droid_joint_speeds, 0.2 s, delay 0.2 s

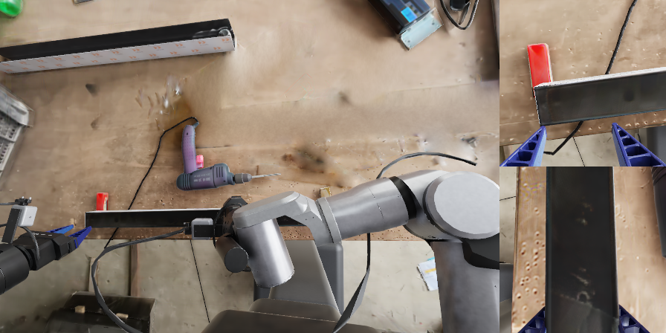R joints -88 -20 76 -111 -68 64 -72, 208 177 62, -3 50 -87, 100 6 0, 46. L joints 56 66 66 -108 96 80 109, 177 565 147, 32 -1 -95, -4 -100 0, 55. Camera 305 4 703, 6 18 -98, 1 -98 -18

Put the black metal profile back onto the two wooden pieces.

[-0.03, 0.37, 0.01, 0.64, -0.06, -0.12, -0.28, 0.99, 0.00, 0.00, 0.00, 0.00, 0.00, 0.00, 0.00, 0.46]
